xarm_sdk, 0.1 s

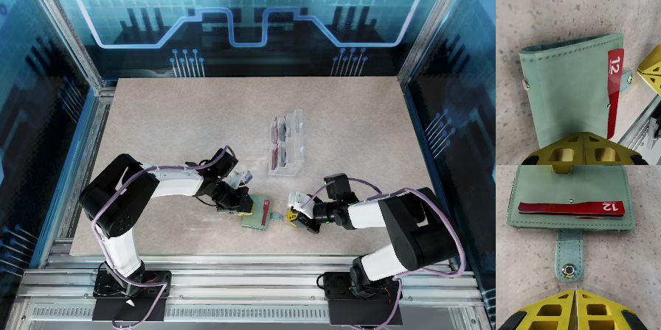R 198 -128 13, 16 76 -63, 98 -18 3, 0. L 206 -6 29, -16 -65 -74, -16 -72 67, 0. Camera -169 -12 933, 51 1 -86, 1 -100 -1
right.set_servo_cartesian([197.6, -127.6, 12.5, 177.2, -50.7, 81.7])
right.set_gripper_position(0)
left.set_servo_cartesian([206.0, -5.5, 28.6, 137.8, 0.7, -13.2])
left.set_gripper_position(0)

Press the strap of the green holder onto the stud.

right.set_servo_cartesian([195.9, -126.7, 6.7, 179.3, -49.6, 80.0])
left.set_servo_cartesian([206.0, -5.6, 28.6, 137.8, 0.7, -13.2])
